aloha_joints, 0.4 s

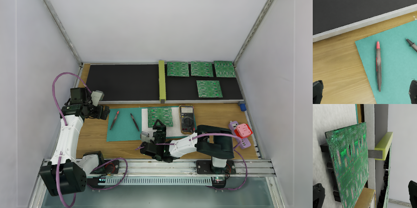R joints 82 104 42 5 68 -32, 199 -1 80, 94 8 -32, 33 -3 94, 88. L joints 9 60 51 -51 13 21, 264 305 169, 53 -15 -84, -27 -96 1, 88. Camera -164 7 950, 51 0 -86, 0 -100 0
[0.152, 1.047, 0.896, -0.886, 0.230, 0.360, 0.99, 1.430, 1.812, 0.742, 0.086, 1.178, -0.562, 0.99]

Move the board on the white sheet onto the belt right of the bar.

[0.152, 1.044, 0.897, -0.882, 0.227, 0.358, 1.00, 1.404, 1.843, 0.724, 0.135, 1.167, -0.596, 1.00]
